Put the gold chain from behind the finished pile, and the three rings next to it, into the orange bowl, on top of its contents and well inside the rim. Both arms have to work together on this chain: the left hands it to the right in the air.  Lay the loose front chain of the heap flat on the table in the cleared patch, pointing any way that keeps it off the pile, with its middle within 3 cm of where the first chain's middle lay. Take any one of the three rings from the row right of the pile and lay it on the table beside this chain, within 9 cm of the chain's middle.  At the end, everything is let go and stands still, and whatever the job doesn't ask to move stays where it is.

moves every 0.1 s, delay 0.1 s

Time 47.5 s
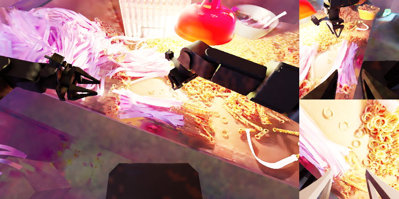C559 R528615334494600505580502560055e599561292 L459588311594533501501501400041e379552251

R453525524501506499500e445497525
R463531525501505498500e449494520
R482535522500503494500
R489538518500503495500
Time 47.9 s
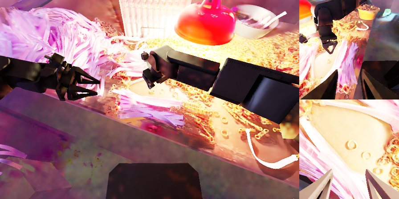C559 R504624341491599506582504557055e577563300 L459588311594533501501501400041e379552251

R500534512500503496500
R508529508499503496500
R513522503499502497500
R513514501499502497500
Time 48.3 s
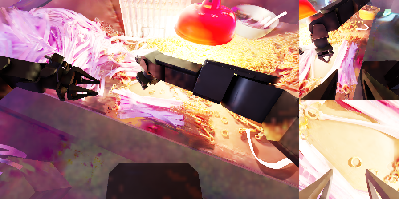C559 R499632345492599507583503556055e567564301 L459588311594533501501501400041e379552251

R511507501
R510506501
R510506502
R510506501
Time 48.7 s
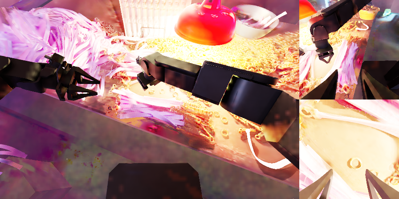C559 R500634345493599507583502556055e566565301 L459588311594533501501501400041e379552251

R509505501
R506503501
R504502500
R503502500
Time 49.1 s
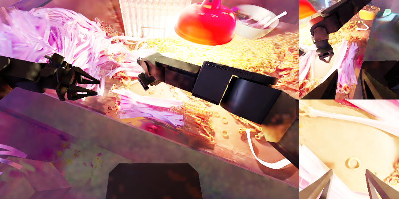C559 R501635345494600507583502555055e566565301 L459588311594533501501501400041e379552251

R503501500
R502500500
R502500501
R502500501
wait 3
